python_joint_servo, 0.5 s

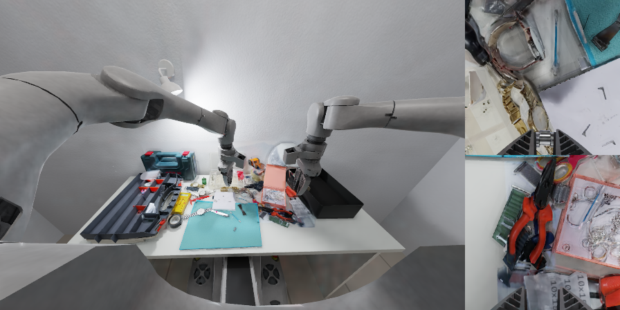R joints 18 -68 -106 -124 11 -57 78, 189 -269 155, 0 0 -100, 100 -4 0, 26. L joints -19 15 125 -76 -35 24 -58, 317 45 76, 5 -3 -100, -91 42 -6, 15. Base. Camera -238 24 585, 86 0 -50, 0 -100 0
right.servo_j([0.315, -1.194, -1.853, -2.171, 0.190, -0.991, 1.368])
right.gripper.move(0.026)
left.servo_j([-0.329, 0.256, 2.178, -1.319, -0.610, 0.418, -1.011])
left.gripper.move(0.015)
base.move(0.000, 0.000, 0.000)

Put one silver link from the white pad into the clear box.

left.servo_j([-0.267, 0.225, 2.099, -1.208, -0.736, 0.669, -0.908])
left.gripper.move(0.011)
